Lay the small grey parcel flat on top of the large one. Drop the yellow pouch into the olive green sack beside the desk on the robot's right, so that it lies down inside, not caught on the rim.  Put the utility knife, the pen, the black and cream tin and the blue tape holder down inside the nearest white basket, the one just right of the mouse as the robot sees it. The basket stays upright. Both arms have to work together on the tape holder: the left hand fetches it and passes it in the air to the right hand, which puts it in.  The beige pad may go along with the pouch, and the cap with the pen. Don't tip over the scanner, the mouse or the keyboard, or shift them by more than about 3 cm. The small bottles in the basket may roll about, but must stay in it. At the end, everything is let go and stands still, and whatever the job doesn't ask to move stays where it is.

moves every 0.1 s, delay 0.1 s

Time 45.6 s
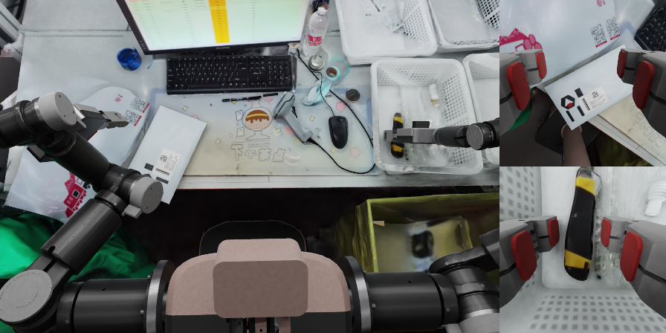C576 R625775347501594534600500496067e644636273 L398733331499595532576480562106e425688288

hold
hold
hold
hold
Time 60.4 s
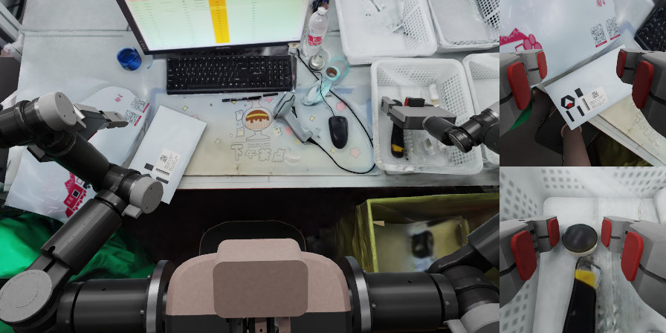C576 R626774378502579562600500496067e635643284 L398733331499595532576479562106e425688288

hold
hold
hold
hold
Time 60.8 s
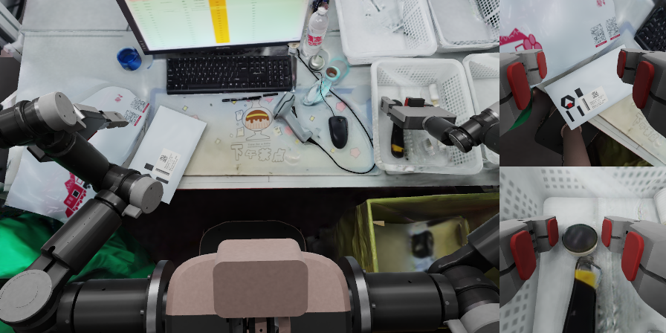C576 R626774378502579562600500496065e635643284 L398733331499595532576479562106e425688288

hold
hold
hold
hold
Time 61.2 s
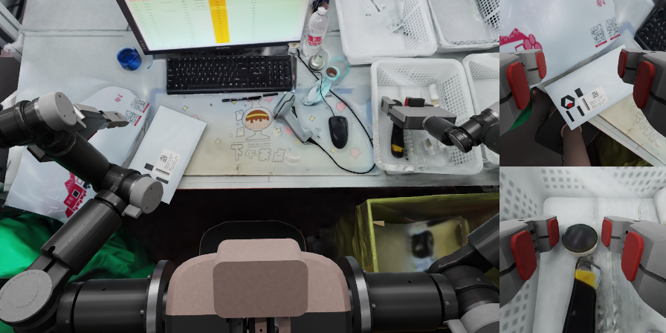C576 R626774378502579562600500496067e635643284 L398733331499595532576479562104e425688288

hold
hold
hold
hold
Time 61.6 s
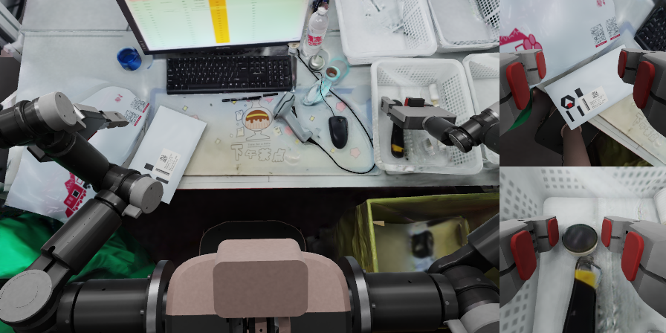C576 R626774378502579562600500496066e635643284 L398733331499595532576479562105e425688288

hold
hold
hold
hold
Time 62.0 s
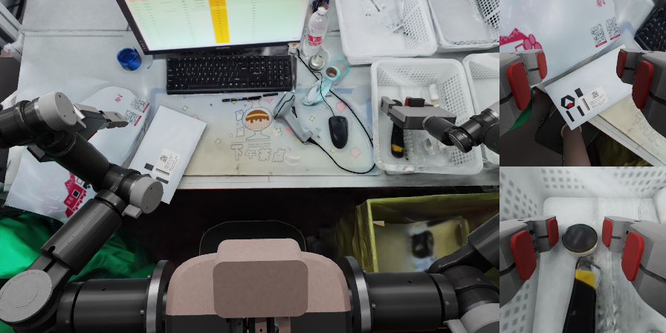C576 R626774378502579562600500496066e635643284 L398733331499595532576479562106e425688288

hold
hold
hold
hold
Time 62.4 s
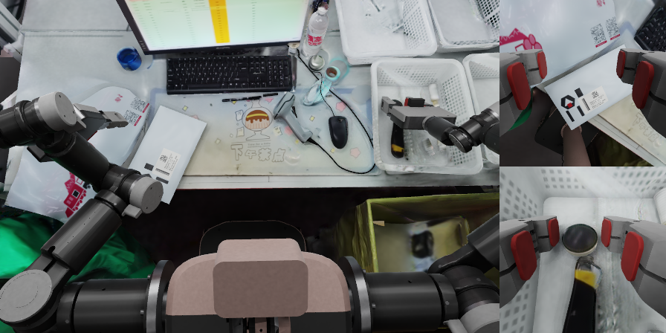C576 R626774378502579562600500496067e635643284 L398733331499595532576479562106e425688288

hold
hold
hold
hold
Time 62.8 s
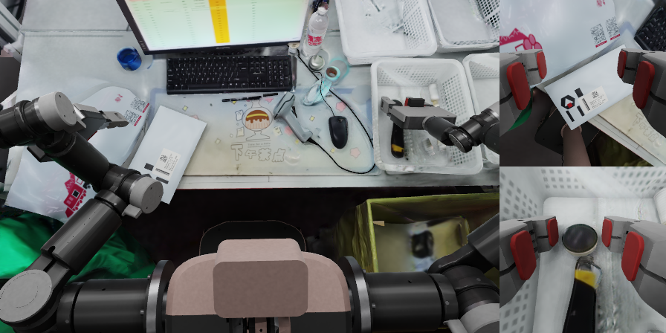C576 R626774378502579562600500496065e635643284 L398733331499595532576479562104e425688288

hold
hold
hold
hold
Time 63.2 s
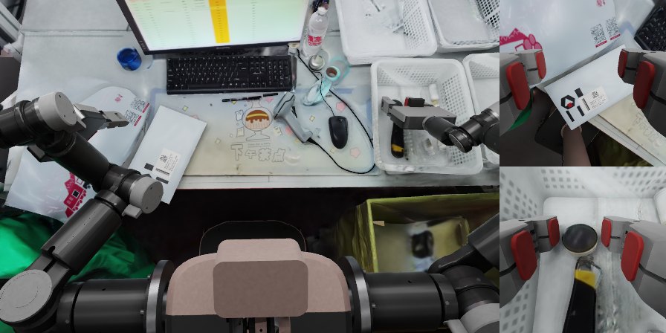C576 R626774378502579562600500496067e635643284 L398733331499595532576479562104e425688288

hold
hold
hold
hold
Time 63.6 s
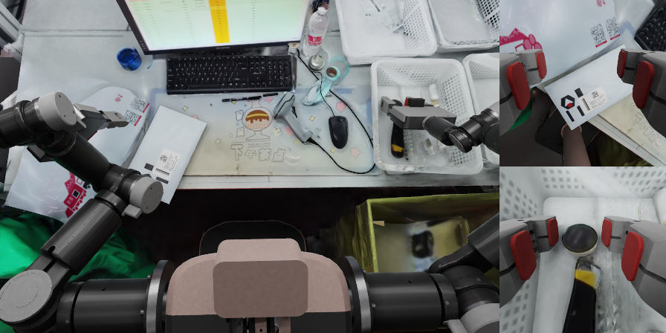C576 R626774378502579562600500496065e635643284 L398733331499595532576479562106e425688288

hold
hold
hold
hold
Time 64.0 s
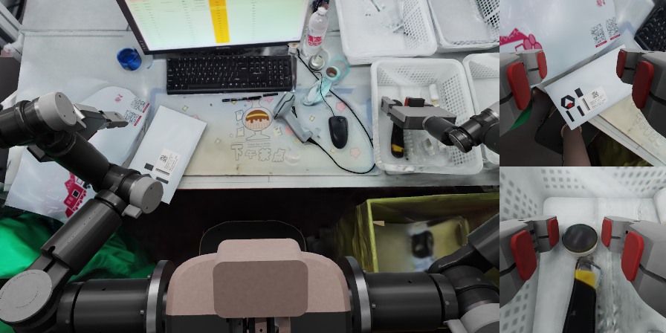C576 R626774378502579562600500496066e635643284 L398733331499595532576479562105e425688288

hold
hold
hold
hold
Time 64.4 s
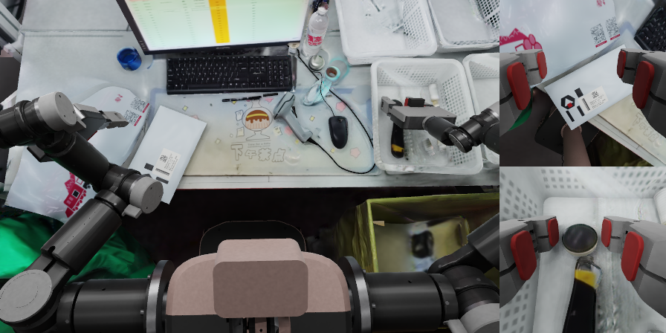C576 R626774378502579562600500496065e635643284 L398733331499595532576479562106e425688288

hold
hold
hold
hold
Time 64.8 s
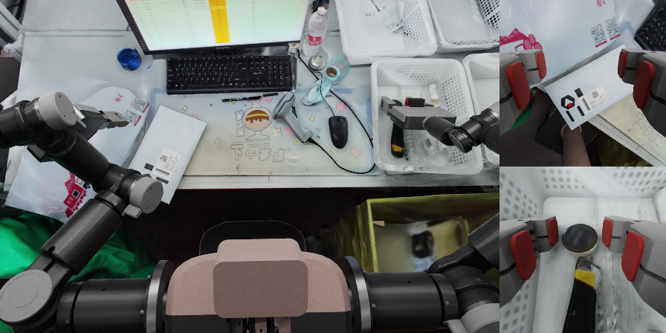C576 R626774378502579562600500496066e635643284 L398733331499595532576479562104e425688288

hold
hold
hold
hold
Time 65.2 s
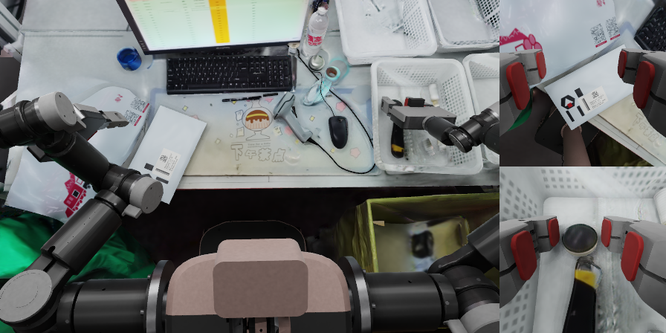C576 R626774378502579562600500496067e635643284 L398733331499595532576479562105e425688288

hold
hold
hold
hold
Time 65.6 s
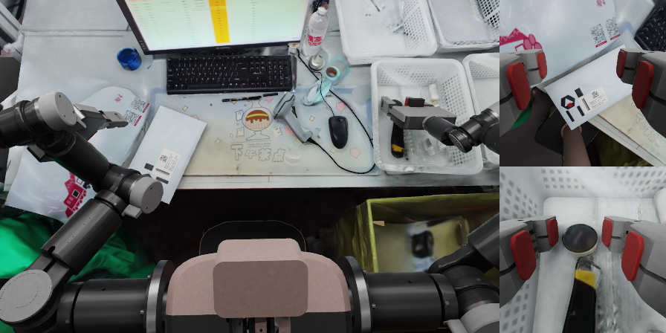C576 R626774378502579562600500496066e635643284 L398733331499595532576479562105e425688288

hold
hold
hold
hold
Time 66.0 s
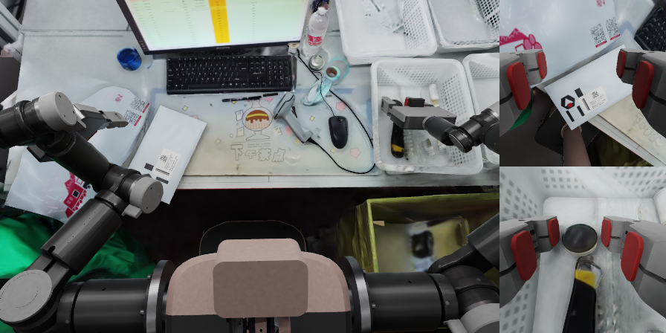C576 R626774378502579562600500496067e635643284 L398733331499595532576479562106e425688288

hold
L498505516505505503500
L496510532509509506500
L496514539511511507500
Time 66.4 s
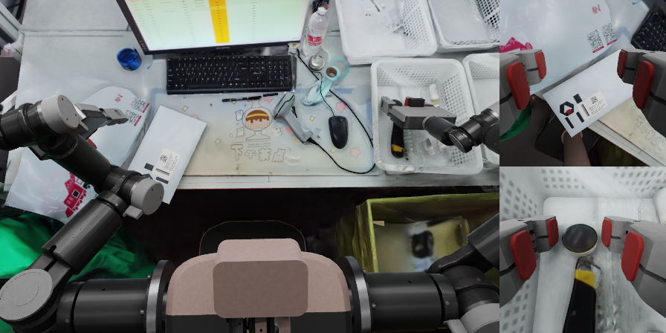C576 R626774378502579562600500496066e635643284 L397735341497591541582479553105e425695286

L495516543513513508500
L495518542512513508500e487541485
L495518542512512508500e481542483
L493517543513512508500
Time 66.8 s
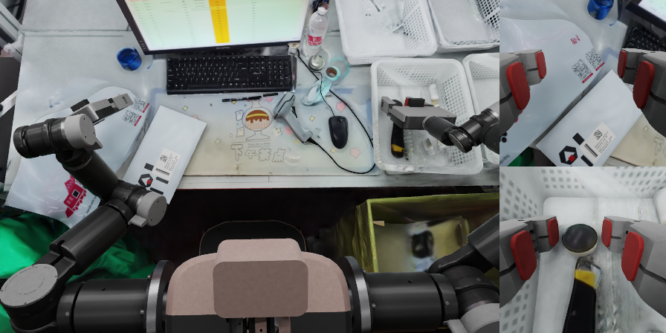C576 R626774378502579562600500496067e635643284 L395740358496582557592481534105e422708280

L494519542512513508500
L494519542512513508500
L493519542512512508500
L493519542512512508505
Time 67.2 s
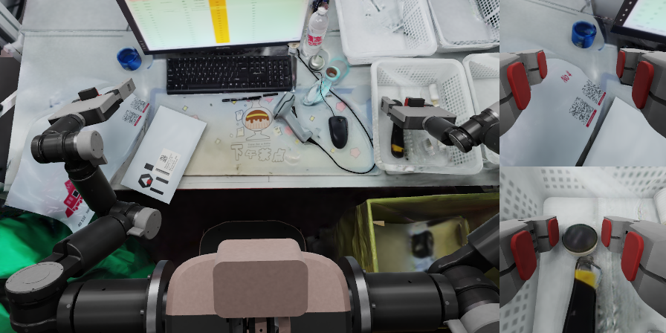C576 R626774378502579562600500496066e635643284 L392747381501566575599490508106e413722269

L494517543513513508500
L493515537511511507500
L495514530509509505500
L497509514504504503500
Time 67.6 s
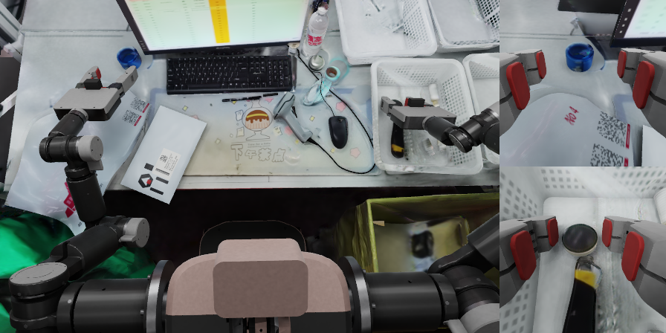C576 R626774378502579562600500496066e635643284 L390752396507555584600499492106e406728263

L498503502
hold
hold
hold
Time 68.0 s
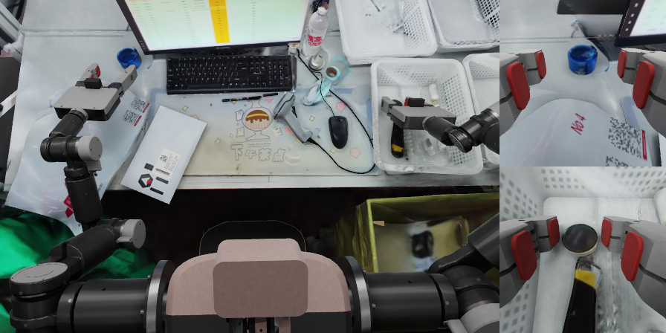C576 R626774378502579562600500496067e635643284 L389755396506555583600500492106e403729262

hold
hold
hold
hold
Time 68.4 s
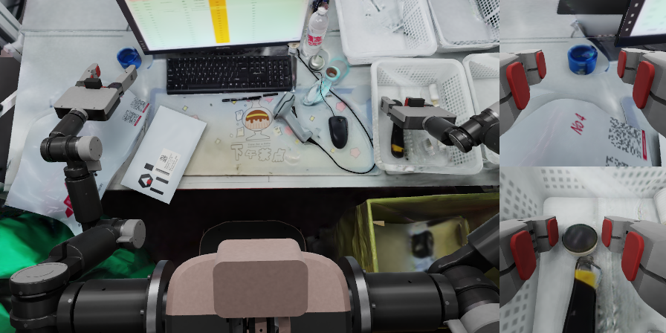C576 R626774378502579562600500496066e635643284 L389755396506555583600500492106e403728263

L502512515
L504525530
L505530533
L504529532
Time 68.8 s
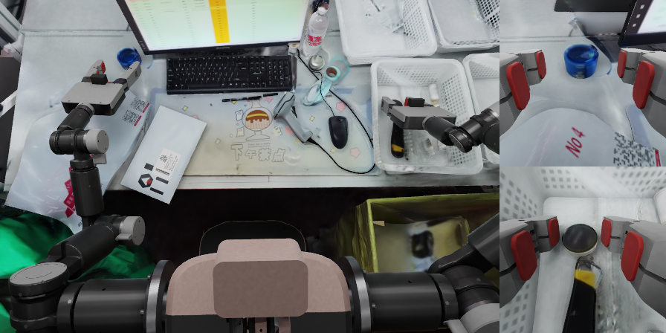C576 R626774378502579562600500496067e635643284 L391763406506555583600500492106e403726266

L504526528
L503522526
L503517522
L502514518
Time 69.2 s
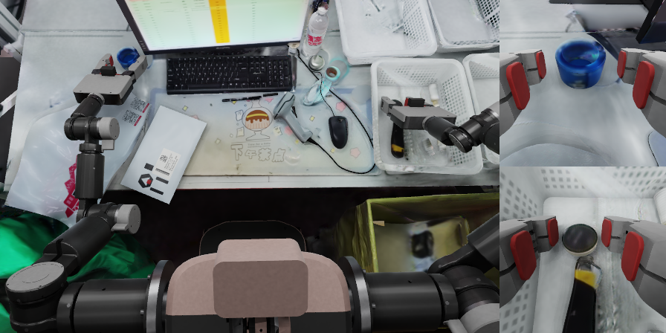C576 R626774378502579562600500496065e635643284 L391773417506555583600500492106e401720272

L501512512
L500507510
L500503505
hold
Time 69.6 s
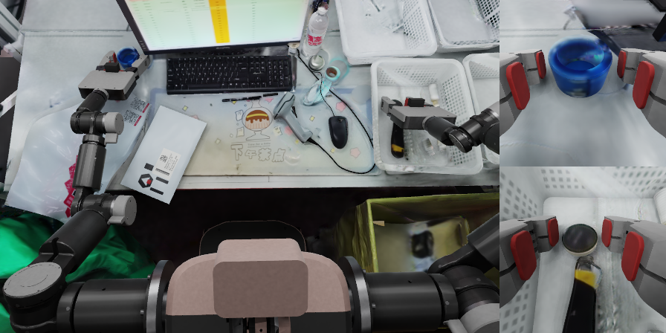C576 R626774378502579562600500496066e635643284 L392775422506555583600500492106e400716276

hold
hold
hold
hold
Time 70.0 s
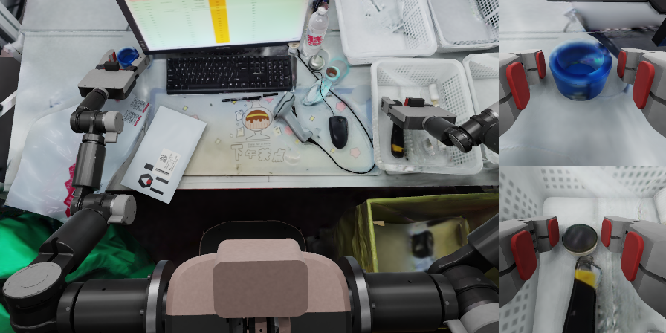C576 R626774378502579562600500496066e635643284 L392775422506555583600500492106e400716277

hold
hold
L500500500500500500460
L500500501500500500460
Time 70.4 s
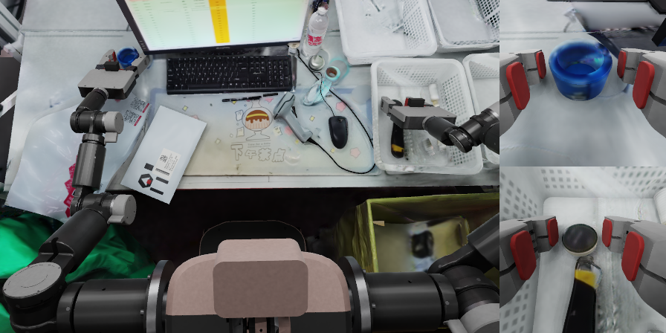C576 R626774378502579562600500496066e635643284 L392775422506555583600500492067e400716277

L500500501500500500480
L500500500500500500492
L500500500500500500494
L500500500500500500494
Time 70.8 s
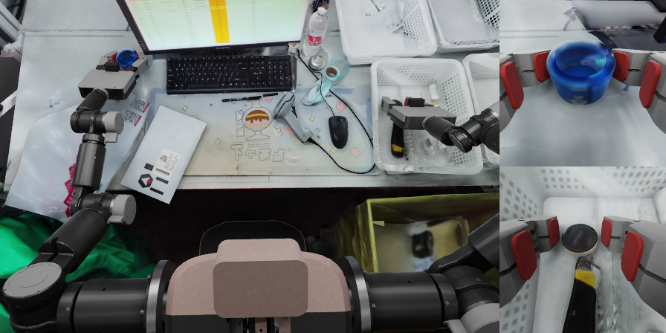C576 R626774378502579562600500496067e635643284 L392776422506555583600500492061e400716277

L500499499500500500494
L500497498500500500504
L499496485
L497496472
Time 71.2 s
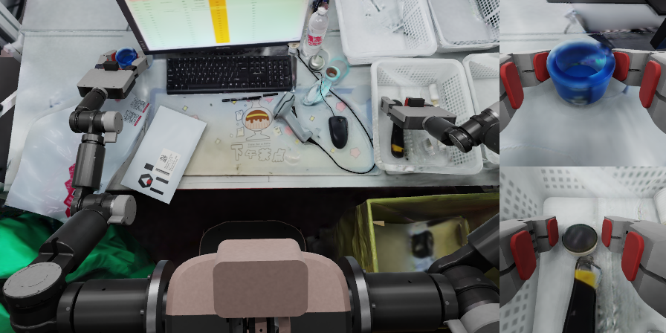C576 R626774378502579562600500496065e635643284 L391773419506555584600500492061e401718274

L497488467
L497477468
L497478471
L498476475
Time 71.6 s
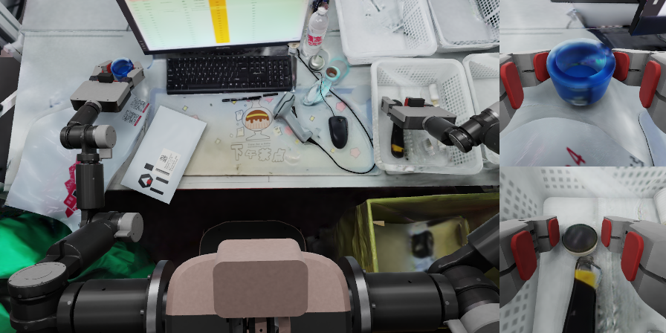C576 R626774378502579562600500496067e635643284 L391766406507555583600500492061e403726265

L499487486
L500497497
hold
hold
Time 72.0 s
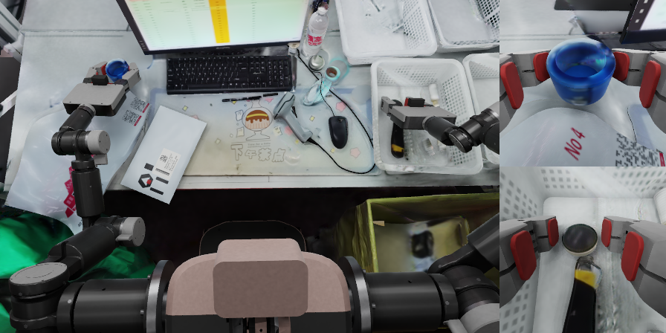C576 R626774378502579562600500496066e635643284 L390762402506555584600500492061e403728263

hold
hold
hold
hold
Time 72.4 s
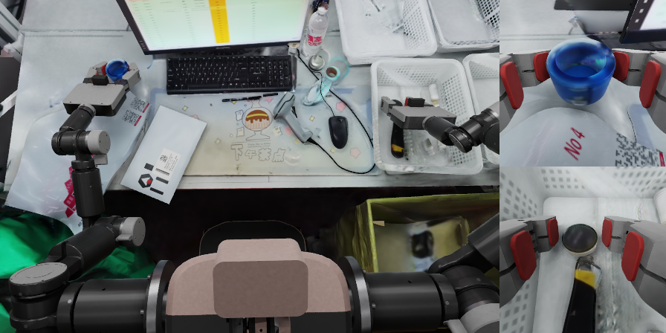C576 R626774378502579562600500496066e635643284 L390762402506555584600500492061e403728263

hold
hold
hold
hold
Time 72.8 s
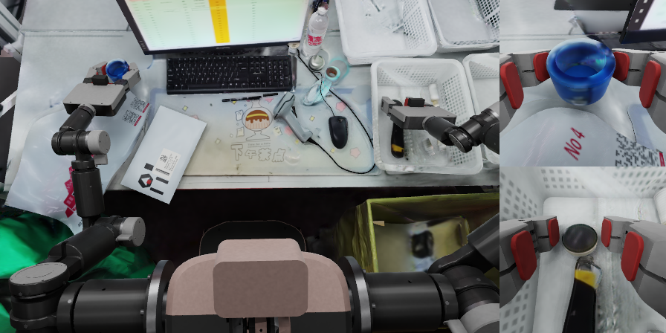C576 R626774378502579562600500496066e635643284 L390762402506555584600500492060e403728263

hold
hold
hold
hold
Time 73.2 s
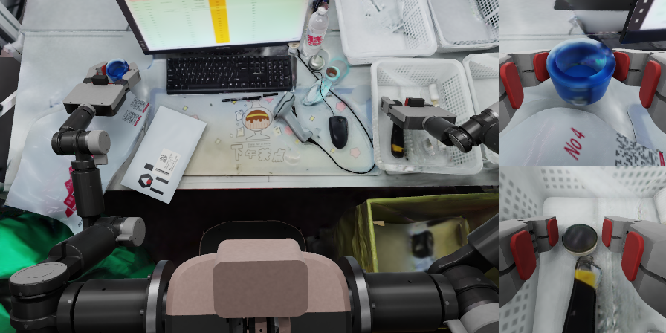C576 R626774378502579562600500496066e635643284 L390762402506555584600500492060e403728263

hold
hold
hold
hold
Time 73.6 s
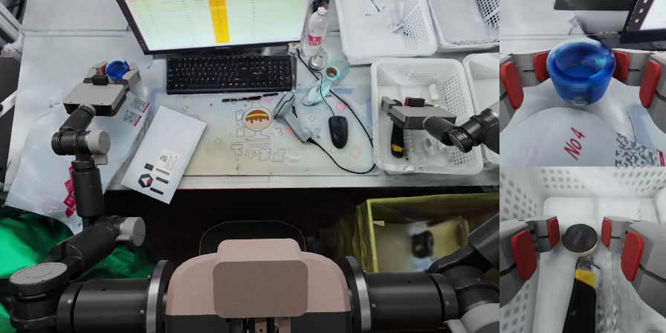C576 R626774378502579562600500496067e635643284 L390762402506555584600500492060e403728263

hold
hold
hold
hold
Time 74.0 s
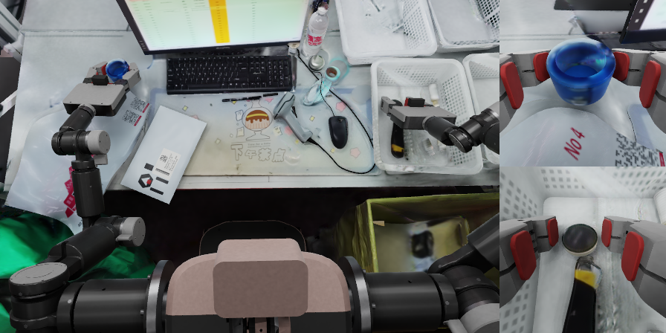C576 R626774378502579562600500496065e635643284 L390762402506555584600500492060e403728263

hold
hold
hold
hold
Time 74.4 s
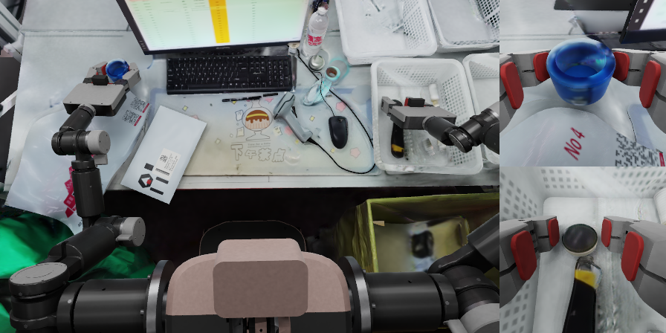C576 R626774378502579562600500496067e635643284 L390762402506555584600500492060e403728263

hold
hold
hold
hold
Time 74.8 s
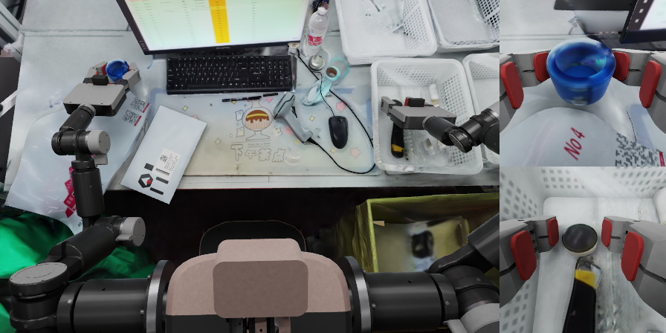C576 R626774378502579562600500496066e635643284 L390762402506555584600500492060e403728263

hold
hold
hold
hold
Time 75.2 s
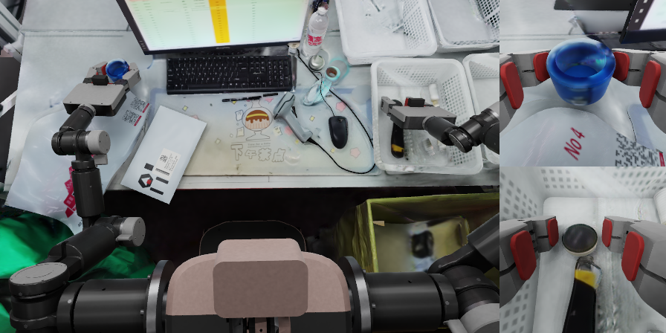C576 R626774378502579562600500496066e635643284 L390762402506555584600500492060e403728263

hold
hold
hold
hold
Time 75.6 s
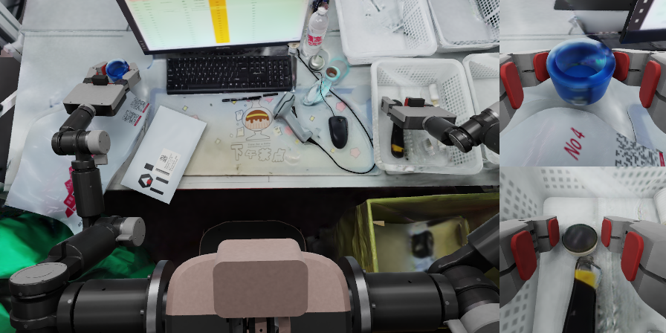C576 R626774378502579562600500496067e635643284 L390762402506555584600500492060e403728263

hold
hold
hold
hold
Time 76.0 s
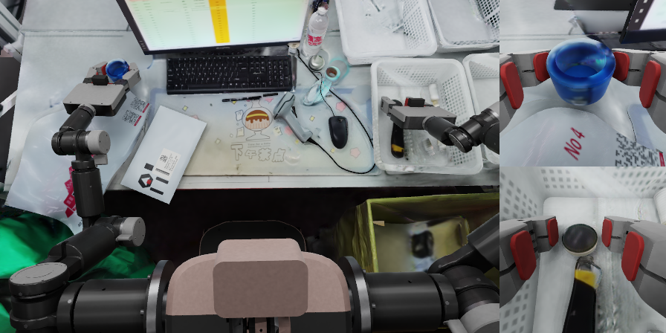C576 R626774378502579562600500496066e635643284 L390762402506555584600500492060e403728263

hold
hold
hold
hold
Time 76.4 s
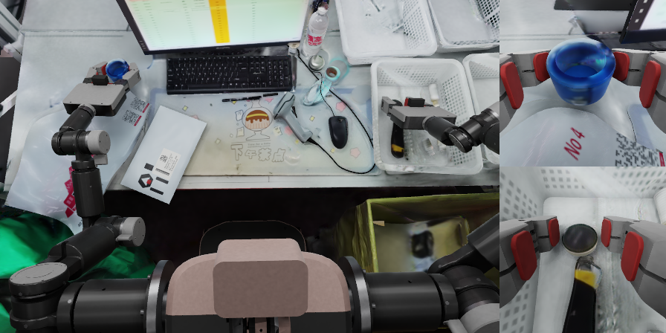C576 R626774378502579562600500496066e635643284 L390762402506555584600500492060e403728263

hold
hold
hold
hold
